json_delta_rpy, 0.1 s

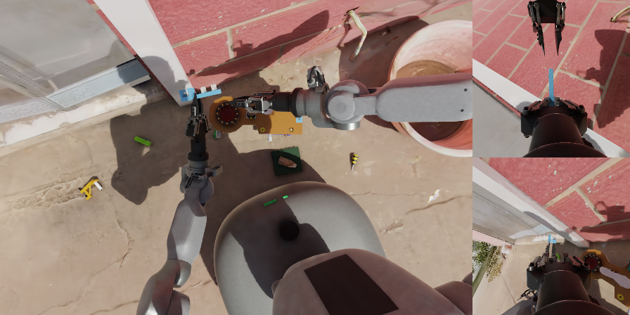R 502 43 367, 40 77 -50, 25 -62 -74, 32. L 560 140 318, 87 -31 39, 18 -53 -83, 12. Camera 312 99 1142, 5 -2 -100, -32 -95 0

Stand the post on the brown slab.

{"right": {"position": {"x": 0.3, "y": 2.5, "z": 0.2}, "rotation": {"roll": 0.2, "pitch": 0.2, "yaw": -0.6}, "grip": 0.34}, "left": {"position": {"x": -1.3, "y": 3.2, "z": 0.9}, "rotation": {"roll": -0.6, "pitch": -0.1, "yaw": 0.4}, "grip": 0.00}}
